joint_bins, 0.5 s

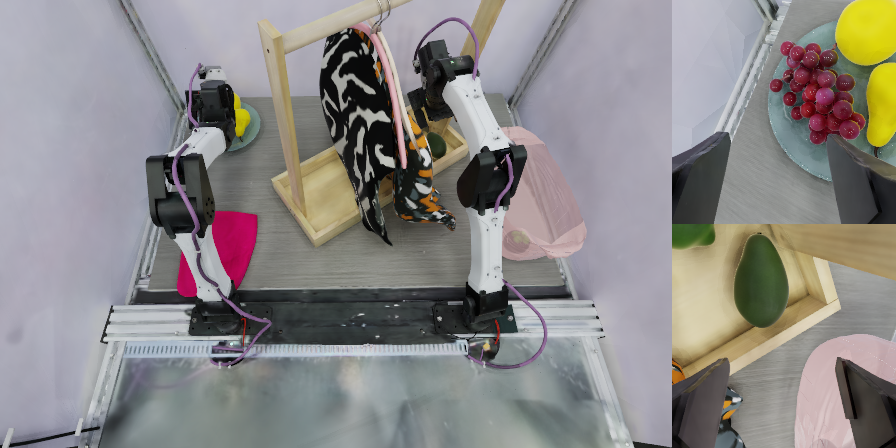R joints 13 132 138 -71 20 -7, 503 -252 170, 47 -24 -85, 17 -92 36, 76. L joints 2 113 81 7 -27 9, 547 405 158, 79 48 -37, 37 -87 -33, 68. Camera -193 33 902, 46 1 -89, 0 -100 -1

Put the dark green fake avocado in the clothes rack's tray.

128 128 128 128 128 128 225 128 128 128 128 128 128 201
